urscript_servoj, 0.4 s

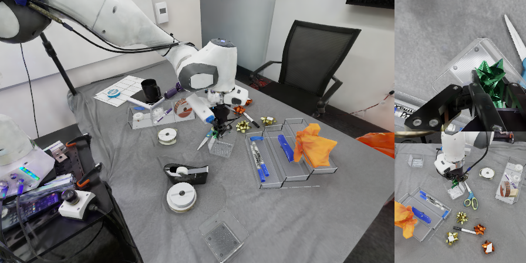R joints -31 44 6 -89 -5 132 -13, 628 -304 93, -2 1 -100, 20 98 1, 25. Camera 263 -724 617, 40 62 -67, 81 -58 -6
servoj([-0.5393, 0.7723, 0.1035, -1.5571, -0.0953, 2.3107, -0.2282])
rq_move(182)

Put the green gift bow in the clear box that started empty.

servoj([-0.5367, 0.8601, 0.0931, -1.5291, -0.1018, 2.3921, -0.2145])
rq_move(67)
